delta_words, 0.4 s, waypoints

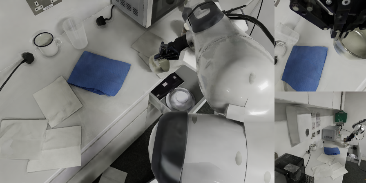R 85 622 486, -69 71 11, 72 69 7, 4. Camera 741, 0 89 46, 100 0 0

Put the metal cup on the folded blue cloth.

R left 143 up 16 near 9 cw 11 tipleft 25 close 4
